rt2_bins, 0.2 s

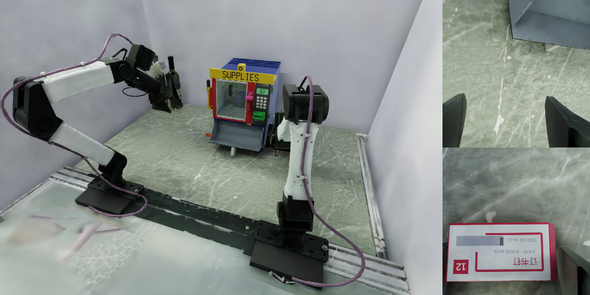R 468 -205 19, 87 3 -49, 3 -100 -1, 73. L 266 193 239, 72 -29 -63, 10 -85 52, 56. Camera -447 -266 627, 77 29 -58, 35 -94 0

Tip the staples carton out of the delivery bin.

0 128 129 125 128 127 128 85 128 128 128 128 128 128 89
